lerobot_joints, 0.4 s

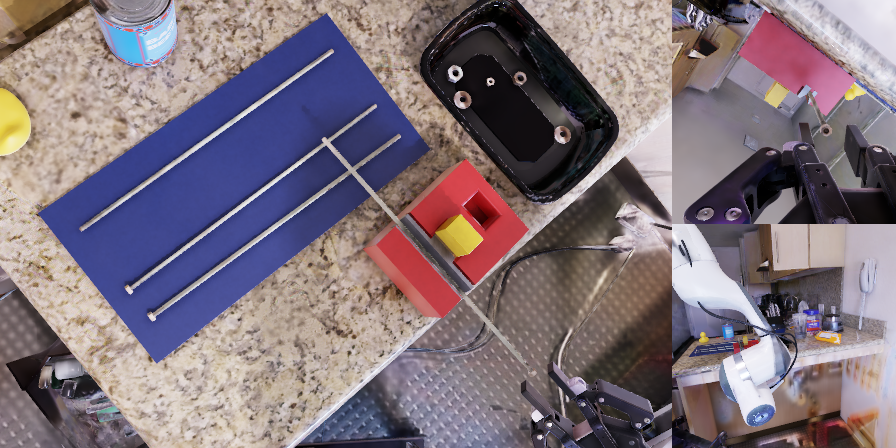R joints -34 12 -31 -151 76 78 160, 358 -145 48, 74 67 0, -55 61 -58, 30. Camera 455 200 708, 10 -19 -98, -2 -98 19
{"j1.pos": -34.2, "j2.pos": 12.3, "j3.pos": -30.6, "j4.pos": -150.7, "j5.pos": 75.8, "j6.pos": 77.8, "j7.pos": 160.4, "grip.pos": 34}

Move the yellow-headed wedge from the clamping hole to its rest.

{"j1.pos": -35.9, "j2.pos": 8.3, "j3.pos": -32.0, "j4.pos": -150.8, "j5.pos": 71.9, "j6.pos": 80.7, "j7.pos": 149.5, "grip.pos": 64}
